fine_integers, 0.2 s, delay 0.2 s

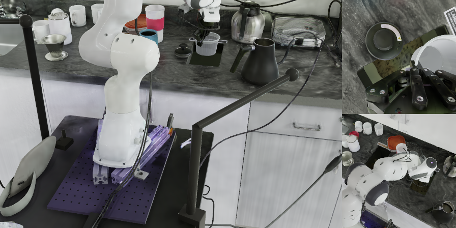R 601 -166 49, 21 18 -96, 88 -46 10, 5. Camera -1092 -395 807, 81 17 -56, 21 -98 0
60137,-16632,4903,-26071,-16129,-4272,470

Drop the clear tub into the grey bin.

60223,-16613,3355,-26088,-16135,-4312,0
